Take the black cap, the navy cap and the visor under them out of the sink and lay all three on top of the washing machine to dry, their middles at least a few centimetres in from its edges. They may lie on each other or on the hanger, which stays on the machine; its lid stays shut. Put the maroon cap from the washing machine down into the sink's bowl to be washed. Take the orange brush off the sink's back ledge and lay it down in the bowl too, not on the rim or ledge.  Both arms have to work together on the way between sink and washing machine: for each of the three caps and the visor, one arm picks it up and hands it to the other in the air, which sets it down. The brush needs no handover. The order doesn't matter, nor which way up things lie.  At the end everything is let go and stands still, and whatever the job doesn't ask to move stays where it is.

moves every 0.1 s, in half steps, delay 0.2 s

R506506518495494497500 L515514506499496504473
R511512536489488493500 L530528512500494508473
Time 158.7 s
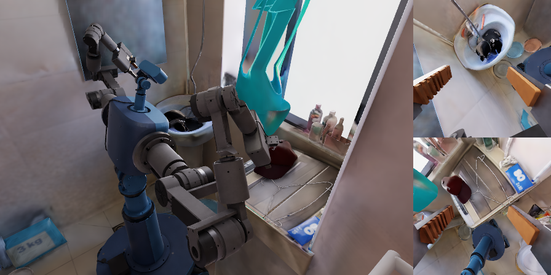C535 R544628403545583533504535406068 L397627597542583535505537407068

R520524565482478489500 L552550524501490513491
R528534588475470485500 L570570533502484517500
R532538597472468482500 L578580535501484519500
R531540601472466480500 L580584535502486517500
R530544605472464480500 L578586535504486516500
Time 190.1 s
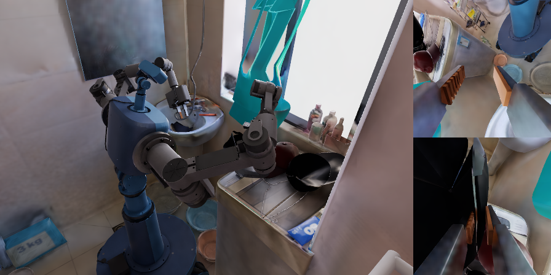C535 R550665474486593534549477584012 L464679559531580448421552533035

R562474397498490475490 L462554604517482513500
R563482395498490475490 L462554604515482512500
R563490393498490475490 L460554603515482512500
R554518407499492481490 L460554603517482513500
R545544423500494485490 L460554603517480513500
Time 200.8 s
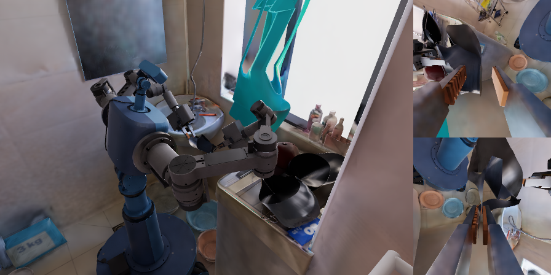C535 R513684491435569533456431557005 L475678516548572449430566527040

R556454420487532494496 L506468609493468525500
R566450408487534493496 L519492617491458525500
R565448403490536491496 L525510616492452523500
R563448403492540492496 L527522617494450523500
R563448403492542492496 L528528615494448521500
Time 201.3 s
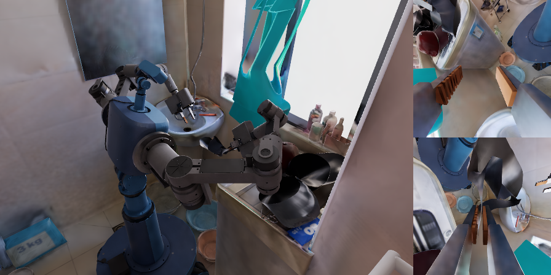C535 R528672469451576543473440575005 L478674545548579461414551496041

R563450401494542490496 L530532613495446519500
R561452400495542488496 L530534613495446517500
R559452400497544489496 L529536611496448515500
R558452397497546489496 L529538611496446515500
R559456395499546489496 L527538610494444513500
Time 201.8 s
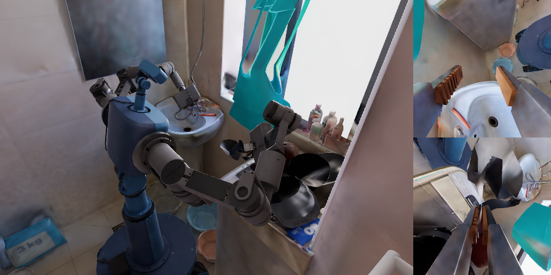C535 R542660445475582552497446584005 L485681573549585480419536454041

R559460395499546487496 L527540610496444514500
R557466393499550487496 L525542610497444512500
R558472391502550486496 L525540608497444510500
R551504402501542488496 L523542609497444510500
R545532415503536490496 L521542609500442508500
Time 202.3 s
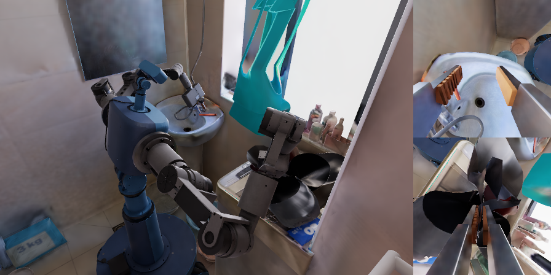C535 R558651416509584554529446579005 L493691603544590503452526416041

R531558446501520496496 L520540605501442504500
R517574474 L518540598501446502500
R507564487 L513530570501460502500
R502548494 L509520546499474502500
R501524498 L505510522500488500500
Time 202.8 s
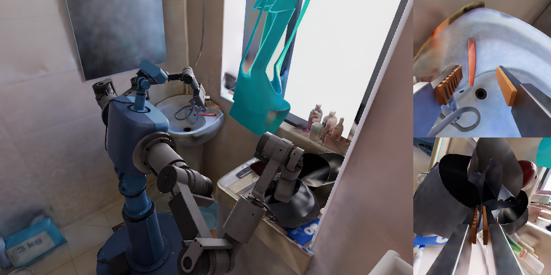C535 R565664404520583552538444574005 L497702630533592522498524403041

R501506498 L501504504
hold
hold
hold
R500502500500500500523 L511518507
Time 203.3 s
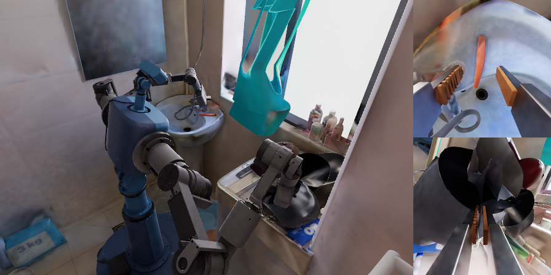C535 R565667404520583553538444573005 L498703632532592524503524403041

R500500500500500500523 L523538514500502500500
R500500500500500500508 L527550515
L529554516498502499500
R496484491 L526548513
R492470481 L520542509
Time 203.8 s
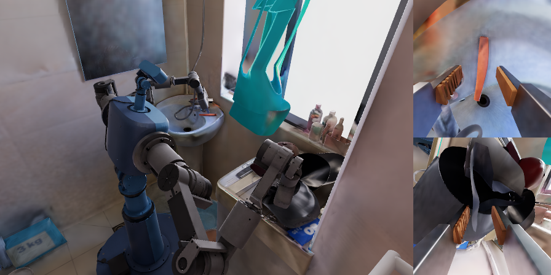C535 R565667403520583552539444574028 L503713637533592523501524403041

R490452483 L510528503500500500460
R486440484 L503516497500500500460
R482426506 L500506500500500500484
R480416528 L500502500500500500486
R484432529 L501498498500500500486
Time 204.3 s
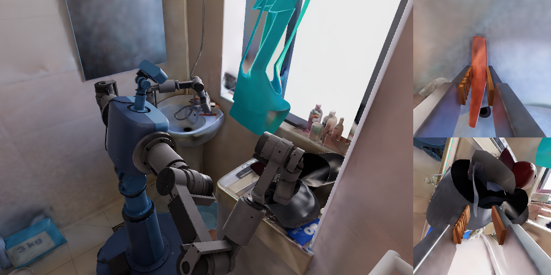C535 R562654400520583552540445573028 L505718637533592523501524403015

R489452520 L500492500500500500486
R494476509 L492482498
R499494504 L486470496500500500491
L483468495
L483466495
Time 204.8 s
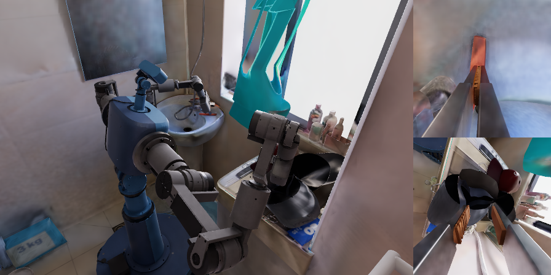C535 R559644405520583552539445574028 L504715636533592523501524403000

L490480499
L498496501
hold
hold
hold
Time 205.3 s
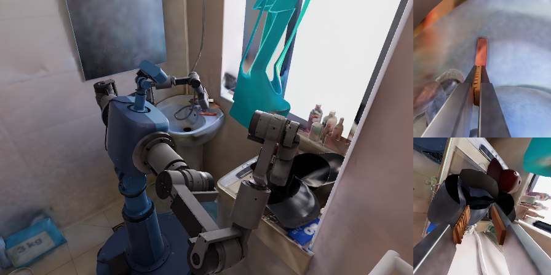C535 R559644405520583552539445574028 L502711636533591523503524403011

hold
L504502501497492495540
L507506504494484492540
L515512506489472489540
L521516506484460483528
L526516505484456481512
L523518506484458481500
L518514503489470487500
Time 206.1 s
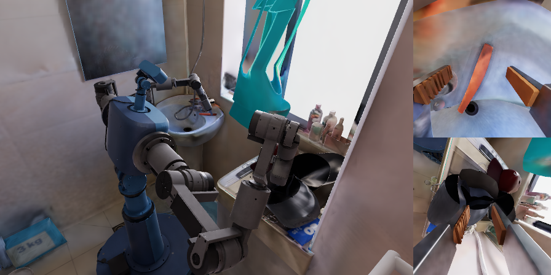C535 R559644405520583552539445574028 L506714637538590524533511406068

L512510503492480492500
L506504500495490497500
hold
hold
hold
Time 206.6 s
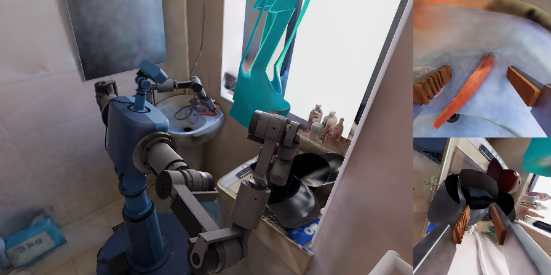C535 R559644405520583552539445574028 L509716638540588524549502413068

hold
L500502500
L499504502
L499504502
L500506500
L500506500
hold
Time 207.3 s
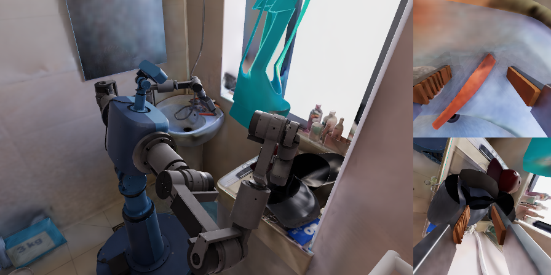C535 R559644405520583552539445574028 L509717638540589524549502413068

L499502502502500499500
L499504502
L498506501
L500506500
L499504502
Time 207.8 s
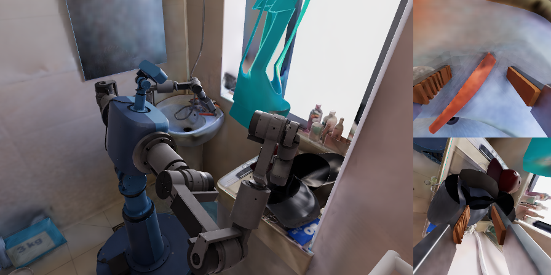C535 R559644405520583552539445574028 L508718638540588525549502413068

L499504502
L500504500
hold
L500504500
L500504500
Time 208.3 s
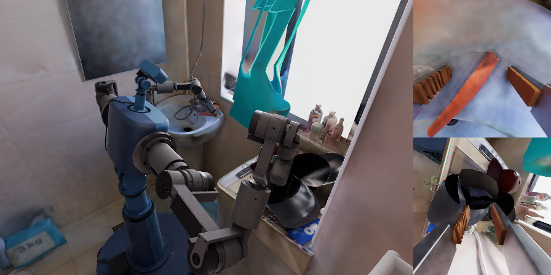C535 R559644405520583552539445574028 L508718638540588525549502413068

L500504500
L500500500
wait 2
L498498499
L496498499
hold
